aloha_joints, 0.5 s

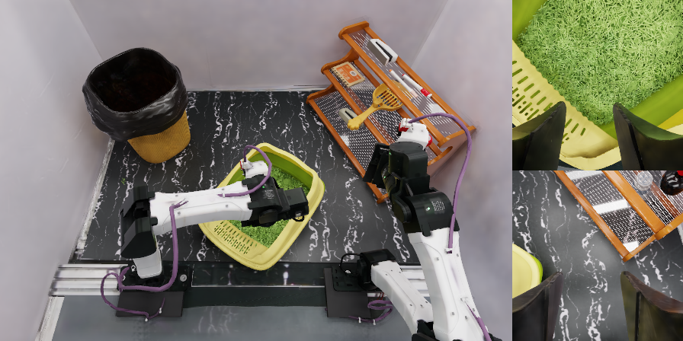R joints 11 41 59 -52 18 14, 221 -310 273, 83 -18 -53, -22 -98 0, 55. L joints -75 102 90 -79 -34 -86, 145 10 160, 54 14 -83, 21 -98 -3, 47. Camera -185 3 956, 50 1 -86, 1 -100 -1
[-1.312, 1.772, 1.578, -1.371, -0.599, -1.501, 0.54, 0.185, 0.723, 1.021, -0.906, 0.317, 0.244, 0.64]

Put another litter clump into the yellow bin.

[-1.177, 1.919, 1.600, -1.277, -0.286, -1.680, 0.55, 0.185, 0.723, 1.021, -0.906, 0.317, 0.244, 0.64]
